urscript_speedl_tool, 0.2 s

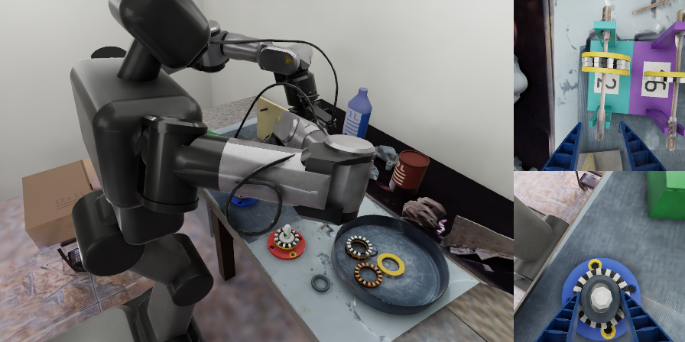R -36 610 710, -51 82 26, 46 0 89, 40. L 170 534 791, 28 93 -22, -83 12 -54, 38. Camera 659, 0 62 79, 100 0 0

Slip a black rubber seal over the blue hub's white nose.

speedl(in_tool([0.001, 0.003, 0.001, 0.00, 0.00, 0.00]), a=5) # right
rq_move(123) # right
speedl(in_tool([0.000, 0.000, 0.000, 0.00, 0.00, 0.00]), a=5) # left
rq_move(158) # left
